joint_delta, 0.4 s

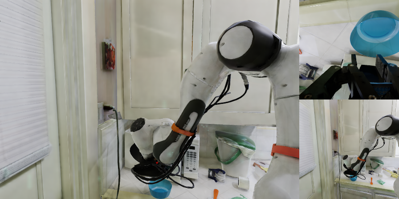R joints -22 13 28 -133 -61 136 108, 535 -33 118, 17 -51 -84, 83 54 -16, 37. Camera -64 418 568, 85 -52 -11, -52 -85 1

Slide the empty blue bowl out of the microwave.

R549581504603534441441499
